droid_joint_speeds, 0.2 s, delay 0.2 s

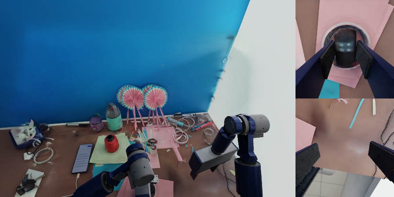R joints -76 96 82 -125 -5 138 -14, 378 -233 120, 2 2 -100, 34 -94 -1, 86. L joints -99 -114 157 -91 -2 111 16, 340 0 47, 1 -11 -99, -100 -7 0, 35. Torso joints 545. Base. Camera 115 -2 725, 78 0 -63, 0 -100 0

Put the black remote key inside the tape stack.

[0.00, 0.00, 0.00, 0.00, 0.00, 0.00, 0.00, 0.00, 0.03, -0.01, -0.02, 0.05, 0.04, -0.08, 0.02, 1.00, 0.000, 0.000, 0.000, 0.00]
